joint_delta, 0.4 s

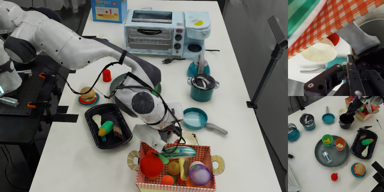R joints -37 68 18 -55 21 125 -92, 765 -265 76, 33 43 -84, -76 64 3, 8. Camera 666 -1040 975, -1 73 -68, 100 2 1

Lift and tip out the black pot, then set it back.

R502507501511495496471536
